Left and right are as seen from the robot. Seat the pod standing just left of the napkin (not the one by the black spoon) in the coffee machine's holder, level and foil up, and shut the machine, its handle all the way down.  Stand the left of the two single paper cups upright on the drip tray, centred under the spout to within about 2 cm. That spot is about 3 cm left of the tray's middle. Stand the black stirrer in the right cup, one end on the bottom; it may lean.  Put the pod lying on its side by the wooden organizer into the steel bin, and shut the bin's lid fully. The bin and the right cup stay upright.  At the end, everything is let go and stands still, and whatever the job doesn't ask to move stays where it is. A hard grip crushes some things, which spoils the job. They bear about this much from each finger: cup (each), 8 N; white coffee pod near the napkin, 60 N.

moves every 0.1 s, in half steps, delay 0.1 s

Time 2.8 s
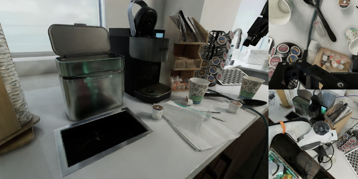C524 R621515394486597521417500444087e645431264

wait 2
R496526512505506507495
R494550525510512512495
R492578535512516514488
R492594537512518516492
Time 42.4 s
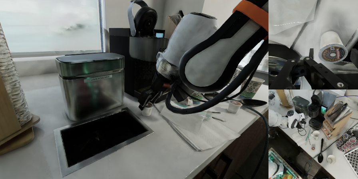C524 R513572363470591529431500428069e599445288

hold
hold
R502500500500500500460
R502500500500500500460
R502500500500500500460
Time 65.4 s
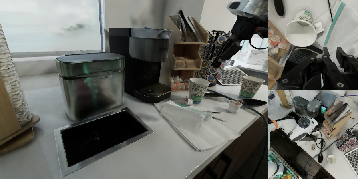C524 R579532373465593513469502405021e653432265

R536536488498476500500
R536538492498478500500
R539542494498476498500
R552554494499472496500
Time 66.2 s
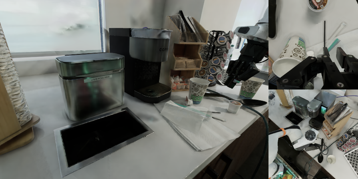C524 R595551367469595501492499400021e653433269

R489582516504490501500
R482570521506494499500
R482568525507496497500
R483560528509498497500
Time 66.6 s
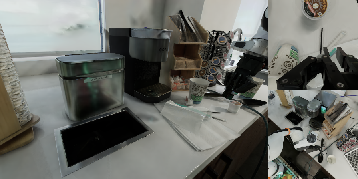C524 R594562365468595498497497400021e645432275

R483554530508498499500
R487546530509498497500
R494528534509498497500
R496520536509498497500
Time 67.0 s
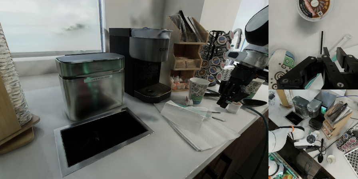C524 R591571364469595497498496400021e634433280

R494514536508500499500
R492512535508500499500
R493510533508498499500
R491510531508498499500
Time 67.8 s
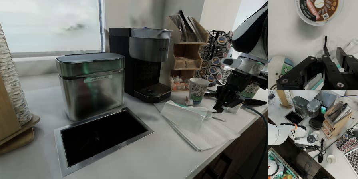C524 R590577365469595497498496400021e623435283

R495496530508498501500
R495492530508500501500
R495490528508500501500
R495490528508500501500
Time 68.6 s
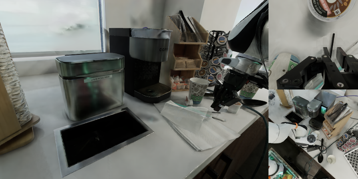C524 R589577369469595501498500400021e620435284

hold
hold
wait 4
R505476497500498502500
R509456493500496502500
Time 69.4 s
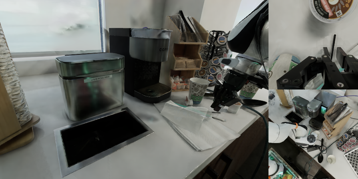C524 R589577369470595501498500400021e620435284

R510464491
R506478489
R503496484
R503512480
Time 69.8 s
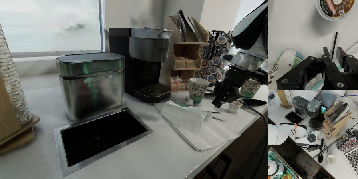C524 R590573370469595502500502400021e624434283

R503518482
R502522486
R502522490
R504518490
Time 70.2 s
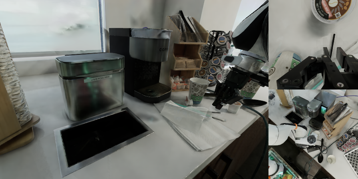C524 R590575369468595501499501400021e624434283

R503512492
R503506494
R501504496
hold
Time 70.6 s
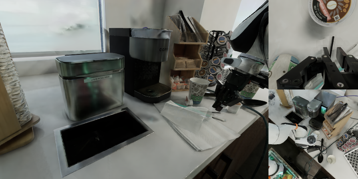C524 R590576369469595501500501400021e622435283

hold
hold
hold
R500506498
R500512498
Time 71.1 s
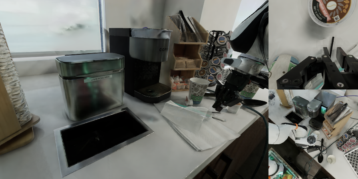C524 R590577368469595501500501400021e621435284

R500516498
R502514498
R502512500
R500508502
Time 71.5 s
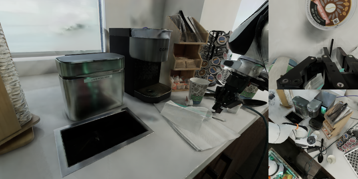C524 R591579368469595501500500400021e620436284

R499504504
R497502504
R497500506
R497500506
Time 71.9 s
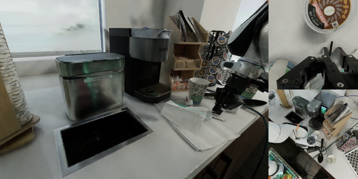C524 R591580367469595500500500400021e618436285

R497500506
R499500506
R499500506
R499500506
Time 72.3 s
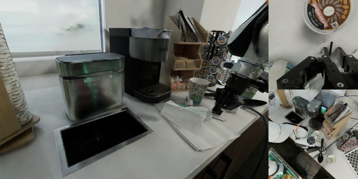C524 R591580367469595500500500400021e618436285

R497502506
R497502506
R497504506
R499504504
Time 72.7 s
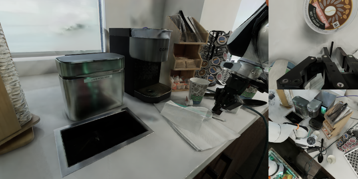C524 R591580368469595501500501400021e618436285

R500506502
R502506502
R502508500
R500500500500500500500
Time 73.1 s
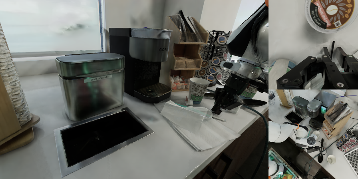C524 R590580368468595501499501400022e617436285

hold
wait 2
R503480492500496500500
R507458485500490500500
R518454462500476500500
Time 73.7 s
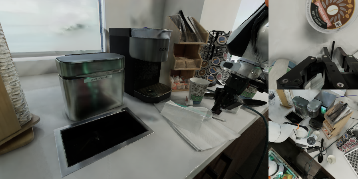C524 R591580368469595501501501400022e619436285

R524452439500466502500
R526458415497458506500
R528464403495454507500
R529468399494454509500
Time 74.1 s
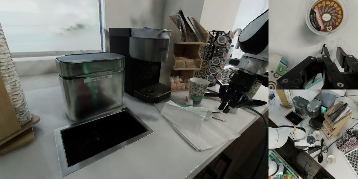C524 R596576363473596496520501402022e630434281

R528468403494454509500
R517474424496466510500
R513478431497468508500
R512486437497470506500
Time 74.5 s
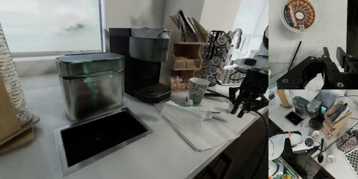C524 R601573353474596489539500408022e644432276

R514492439497470504500
R513494447497474504500
R509500459497482504500
R505504468497488504500
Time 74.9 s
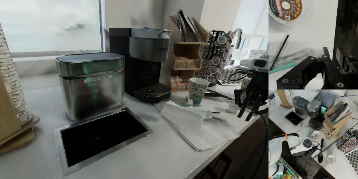C524 R603573347475596485551500414022e649432273

R504510476498492502500
R505514481498494502500
R505518485498494502500
R504520487
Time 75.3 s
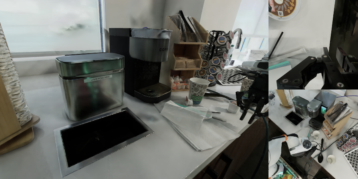C524 R603574344474595484554500416022e650433272

R500518490
R497514491
R497510495
R497508495
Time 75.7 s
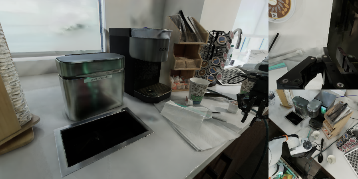C524 R604576343475595483555500417022e650433273

R496506497
R496506497
R496506497
R496504497
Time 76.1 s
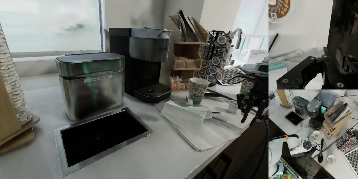C524 R604576343474595483555500417022e649433274

hold
hold
hold
hold
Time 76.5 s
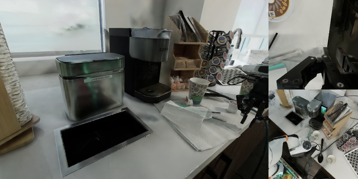C524 R604577343474595483555500417022e649433274

R497498508500506500500
R491496515500514500500
R483492530500526500500
R477490543498538498500
R473486554499546496500
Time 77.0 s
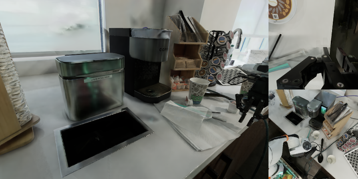C524 R602576345471595485549501413022e649433274

R470486562499548496500
R467488567497550495500
R464492569497550495500
R466500569497546493500
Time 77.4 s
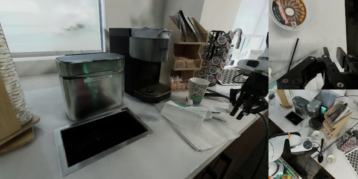C524 R598574352468594492528502404022e645432276

R471506564497538493500
R476510557497530493500
R484512550497524493500
R487512542499518494500
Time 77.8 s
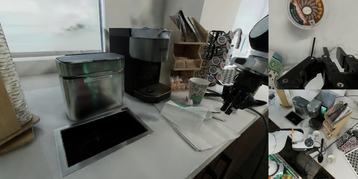C524 R593575360467594497510501401022e635433280

R488510535499512494500
R489508529499508496500
R488508526498506498500
R486506524498506498500
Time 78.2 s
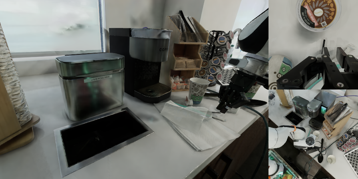C524 R593576365469595500503501400022e627434282

R482506521
R483506515
R484504510
R487502504
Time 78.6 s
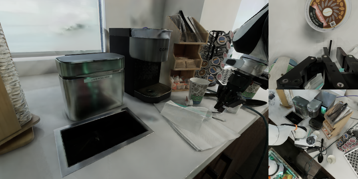C524 R592577368470595502500502400022e623435283

R488500500
R486498500
R488496498
R494498501
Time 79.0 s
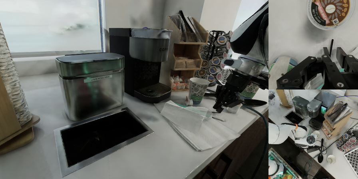C524 R591577368470595501501501400022e621435284

hold
hold
hold
hold
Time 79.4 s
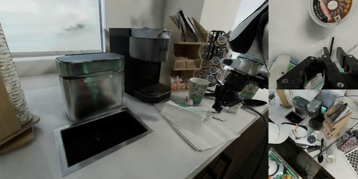C524 R590577368470595500501500400022e621435284

hold
hold
R498506498
R500512498
R502516498
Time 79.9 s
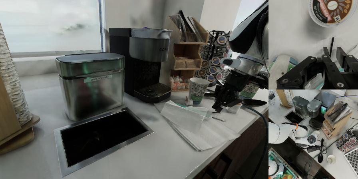C524 R590577368469595500501500400022e620435284

R504516501
R504512501
R502508502
R502506502
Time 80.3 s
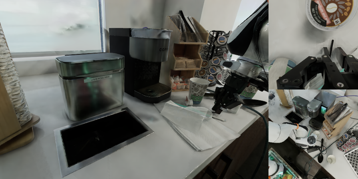C524 R590579368469595500501500400022e618436285

R501506504
R502504502
R502504502
R502504502
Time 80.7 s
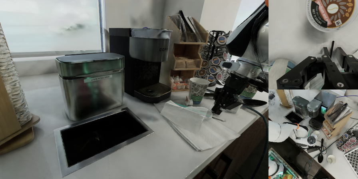C524 R590580368469595500501500400022e617436285

R502504502
R502504502
R502506500
R502506500
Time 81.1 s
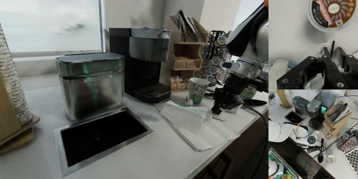C524 R590580368469595500501500400022e617437285

R502508500
R500500500
R500500500500500500500
hold
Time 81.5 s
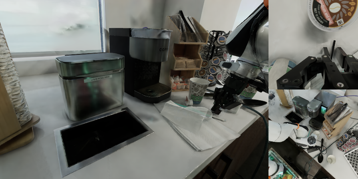C524 R590580368469595500501500400022e617437285

hold
R500500500500500500485
R500502500500500500485
R502502500500500500480
R502502498500500500490
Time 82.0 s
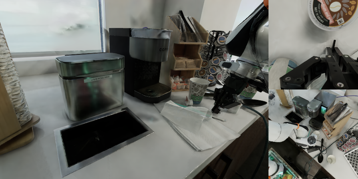C524 R590580368469595500501500400008e617437285

R502502500500500500493
hold
hold
hold
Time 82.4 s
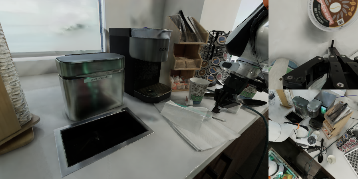C524 R590580368468595500501500400002e617437285

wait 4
R512482500
R522464500
R537434498
R539406496
R536386490499504506498
